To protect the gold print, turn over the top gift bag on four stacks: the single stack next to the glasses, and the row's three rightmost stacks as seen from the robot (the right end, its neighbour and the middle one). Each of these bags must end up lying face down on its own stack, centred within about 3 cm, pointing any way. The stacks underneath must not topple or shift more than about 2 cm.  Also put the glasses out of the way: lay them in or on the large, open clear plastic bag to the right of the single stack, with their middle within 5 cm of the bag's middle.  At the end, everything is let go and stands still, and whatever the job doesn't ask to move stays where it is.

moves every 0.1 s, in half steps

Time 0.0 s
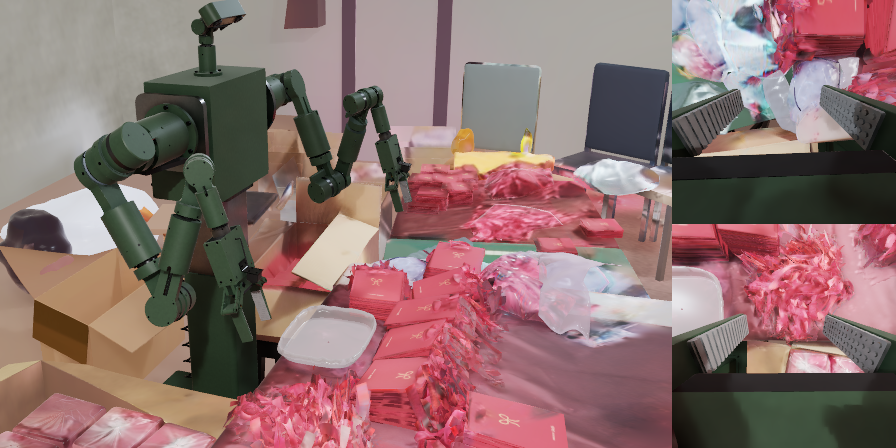C520 R462686598530595490469500405086e414674606 L553686792527596489465499406086e503670817

R506498500497498499500e501498497
R523488498494494496500e507494489
R541476496488488492500e511488479
R559466498483484487500e515482471
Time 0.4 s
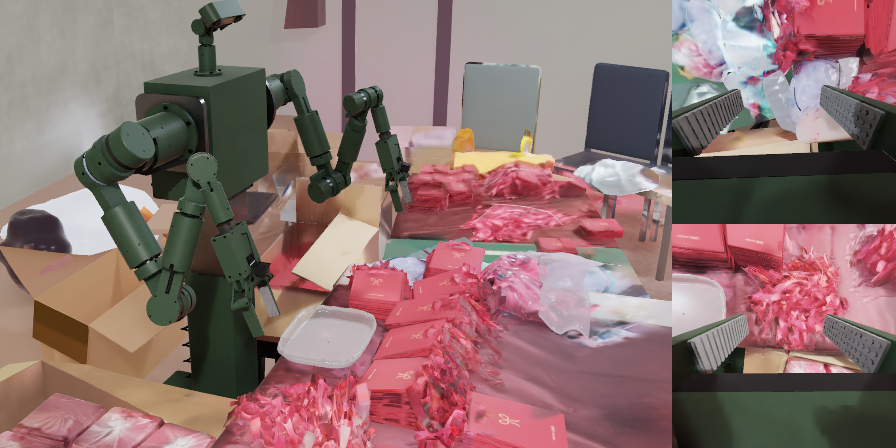C520 R469682598536592486476495403086e415672603 L553686792527596489465499406086e503670817

R573458501477478485500e520476463
R583454506473474484500e522468456
R588452514471470485500e525462452
R589452523469466486500e526456448
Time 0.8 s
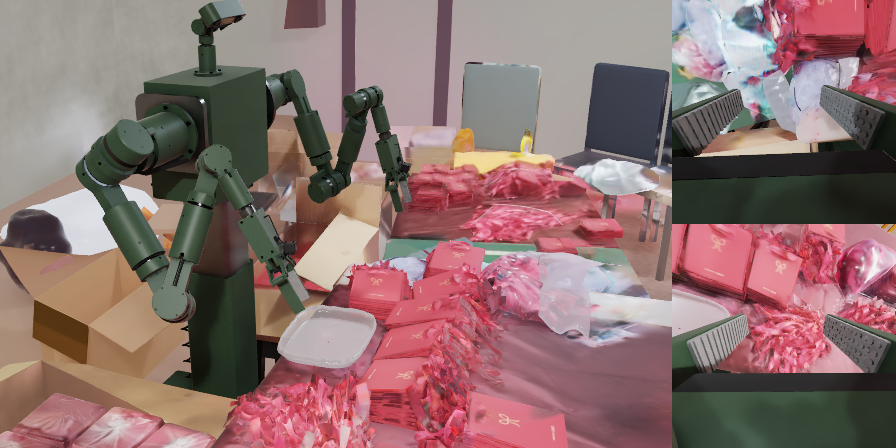C520 R489672601551583478496477403086e420664593 L553686792527596489465499406086e503670817

R586460530465464487500e523450447
R581472534464464490500e520448446
R573486537466464493500e517444447
R563504537467464497500e513442448
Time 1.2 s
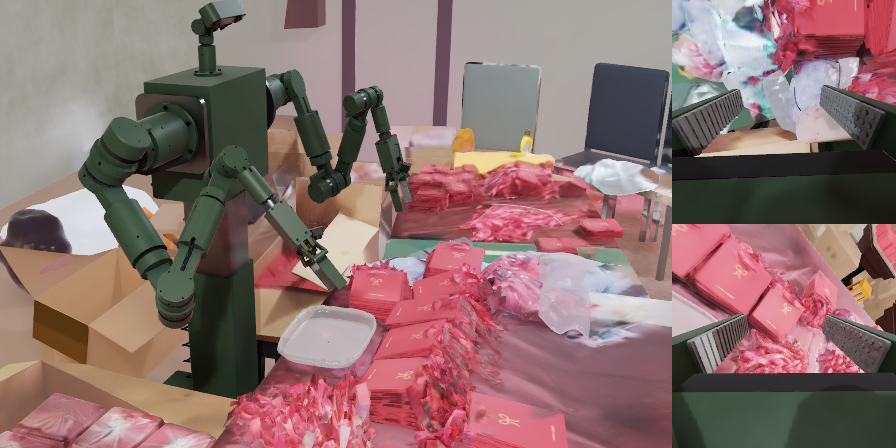C520 R506667610564573475520452415086e425652582 L553686792527596489465499406086e503670817

R550522531468466499500e507442450
R538538522469468503500e504442454
R527552509471470508500e502442459
R518562498474474512500e499444462
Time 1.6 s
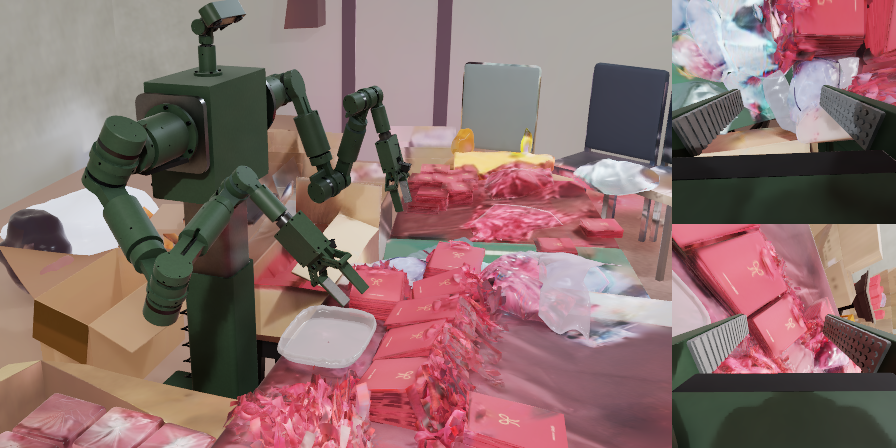C520 R514677615568570476542436435086e425640572 L553686792527596489465499406086e503670817

R508568486477478513500e496448465
R498570477481482513500e493454469
R492568471486486514500e490458474
R486562467488488513500e490464478
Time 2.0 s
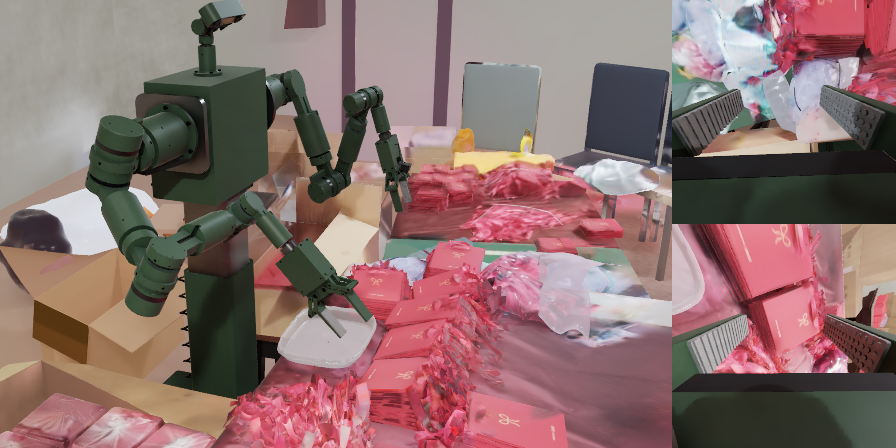C520 R513693611563573476557434450086e424630566 L553686792527596489465499406086e503670817

R484554468490490512500e491470482
R485544471493494511500e493476488
R490532478495496508500e495484491
R493516488e499492496
